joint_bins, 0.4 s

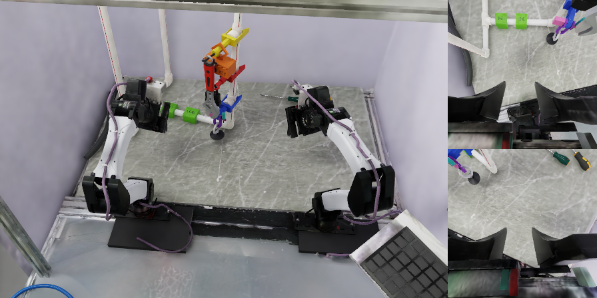R joints 20 54 53 -42 -5 -3, 243 -200 208, 66 34 -67, 44 -90 -3, 61. L joints -2 44 58 -59 7 8, 201 277 232, 70 -16 -69, -23 -97 -1, 69. Camera -740 -45 1165, 67 7 -74, 9 -100 -1

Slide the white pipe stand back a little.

128 127 136 113 136 131 175 128 128 128 128 128 128 203
